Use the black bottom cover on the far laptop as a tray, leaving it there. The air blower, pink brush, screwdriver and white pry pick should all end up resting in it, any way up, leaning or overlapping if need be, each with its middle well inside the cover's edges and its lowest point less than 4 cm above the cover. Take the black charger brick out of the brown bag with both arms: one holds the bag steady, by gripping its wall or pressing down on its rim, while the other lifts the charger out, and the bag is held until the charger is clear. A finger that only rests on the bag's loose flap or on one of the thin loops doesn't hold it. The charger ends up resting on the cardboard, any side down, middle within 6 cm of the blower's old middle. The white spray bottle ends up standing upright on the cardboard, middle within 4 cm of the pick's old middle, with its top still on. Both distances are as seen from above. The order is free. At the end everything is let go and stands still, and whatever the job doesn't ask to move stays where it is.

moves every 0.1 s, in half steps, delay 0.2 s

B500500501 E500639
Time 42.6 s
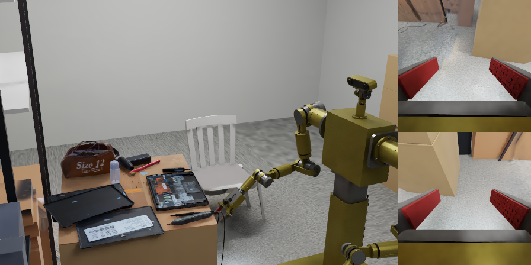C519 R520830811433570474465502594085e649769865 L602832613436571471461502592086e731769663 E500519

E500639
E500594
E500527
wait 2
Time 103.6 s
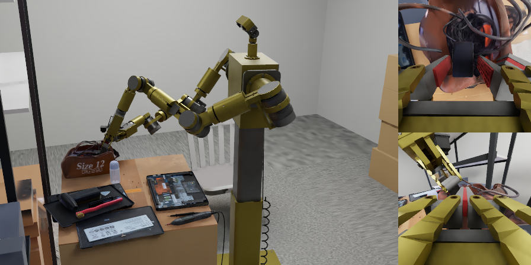C519 R389676719458505409409507542000e478667855 L389684706455589497491499600050e487633671 E500543

hold
L500500500498500500478
L500500500500500500478
L500498500500500500483
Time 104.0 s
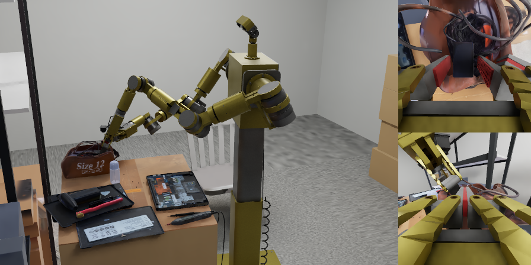C519 R389676719458505409409507542000e478667855 L389684706455589496490499600047e487633671 E500543

L500498500500500500494
L500500500500500502494
L500500500500500500494
L500500500500500500504
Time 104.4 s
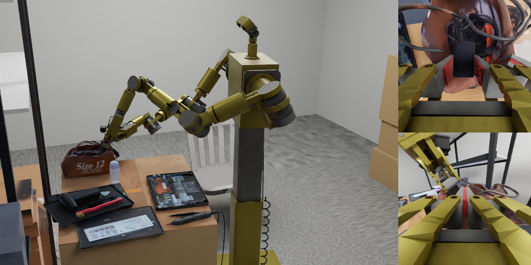C519 R389676719458505409409507542000e478667855 L389684706454589496490500600034e487633671 E500543

hold
hold
hold
hold
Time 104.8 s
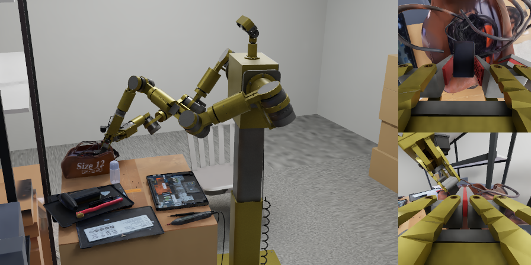C519 R389676719458505409409507542000e478667855 L389684706454589496490500600034e487633671 E500543

L502482502
L504466503
L502438502
L500418502
L524408515
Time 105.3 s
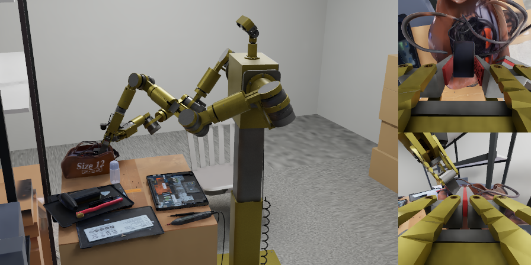C519 R389676719458505409409507542000e478667855 L390677705455589495490500599034e487629671 E500543

L551410525e496464499
L581454539e501508496
L604490550
R499484506 L612514556
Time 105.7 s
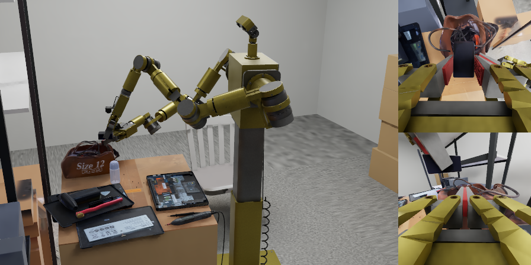C519 R389676719458505409409507542000e477667856 L398662710454589496490499599034e486624672 E500543

R499466508 L612516556
R499456536500502500500 L585556546
R497452564500504500500 L556594536
R500468587500506500500 L533606521
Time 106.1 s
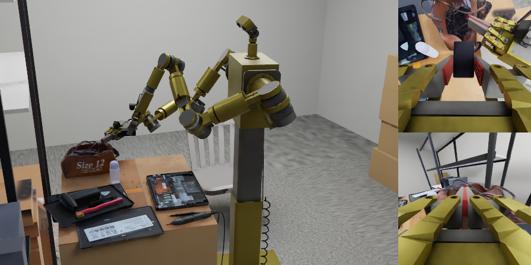C519 R389673721458506410410508543000e476666860 L421665720454589496489500599034e488635674 E500543

R497488607500508500500 L514610512e525562483
R499496597 L509596505e522552485
R496502590502506500500 L506584503
R496502574502506500500 L504568503
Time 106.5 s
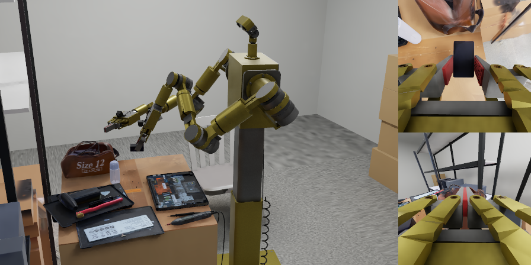C519 R388667740454506411412508547000e477666877 L426686725454589496490499600034e493650673 E500543

R500498559500504500500 L504554501
R498500542 L502540498e521534509
R500500528 L502528498e520530515
R500500516 L504514503
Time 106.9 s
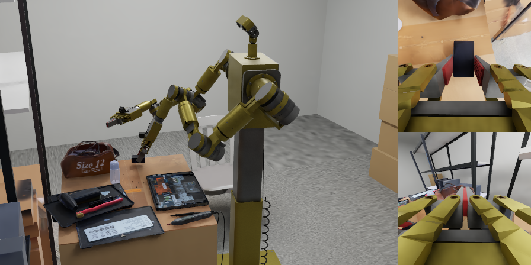C519 R388667754451506413414508550000e480666890 L427699726454589496491500600034e497658671 E500543

R499500504
hold
hold
L500500500500500500524
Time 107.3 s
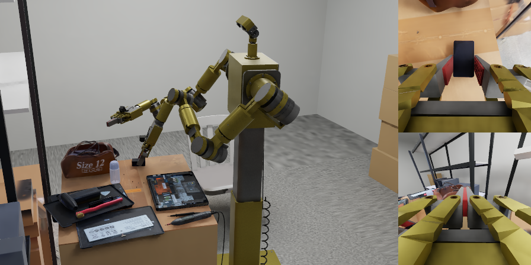C519 R388667757450507414414508550000e481666892 L427703725454589496490500600034e499661672 E500543

L500500500500500500524
L500500500500500500520
L500500500500500500505
hold
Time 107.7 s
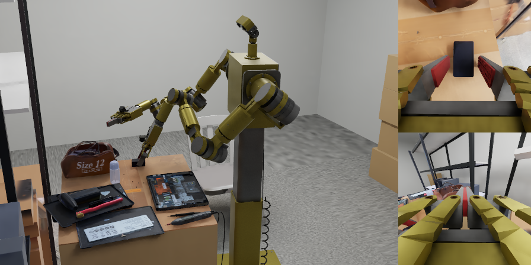C519 R388667757450507414414508550000e481666892 L427703725454589496490500600055e499661672 E500543

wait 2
L504476501
L508454501
L505420491500502498500
L503396476500506498500
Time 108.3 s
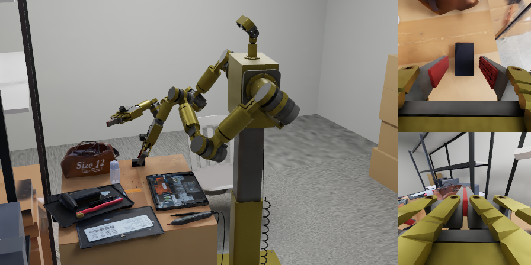C519 R388667757450507414414508550000e481666892 L428700725454589495490500599057e498659673 E500543

L481404445501512496500
L463422416499516492500
L453448397499518490500
L445464388501520490500
